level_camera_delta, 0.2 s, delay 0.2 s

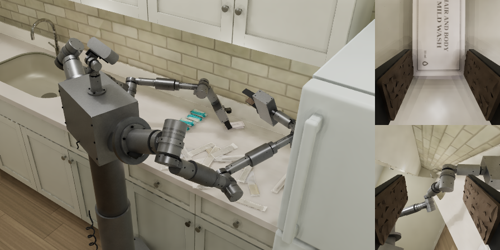R 265 930 1584, -57 -1 82, 35 90 25, 51. L 216 1251 1838, 46 89 9, 18 0 -98, 45. Camera 1275, 0 56 83, 100 0 0

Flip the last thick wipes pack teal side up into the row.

R502498499499499500499 L500500500500500500515
